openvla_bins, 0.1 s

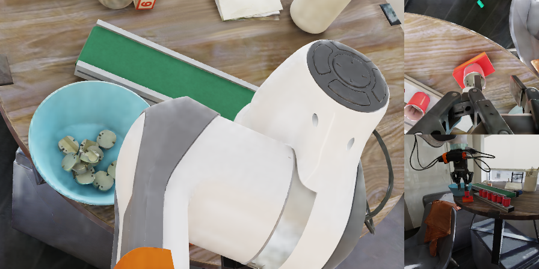R -2 100 694, -31 44 85, -91 14 -40, 42. Camera 711, 31 -43 -85

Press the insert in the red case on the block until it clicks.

128 129 129 128 128 128 118
